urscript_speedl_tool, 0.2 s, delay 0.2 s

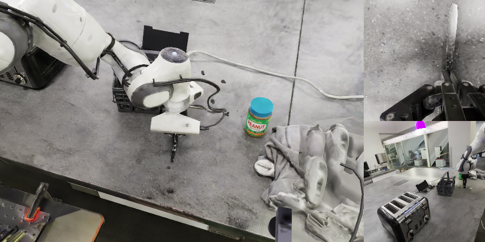R -21 838 648, -1 100 1, -100 -1 9, 7. Camera 853, 0 76 65, 100 0 0

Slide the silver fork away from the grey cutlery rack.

speedl(in_tool([0.131, -0.045, 0.013, 0.00, 0.00, 0.00]), a=5)
rq_move(254)
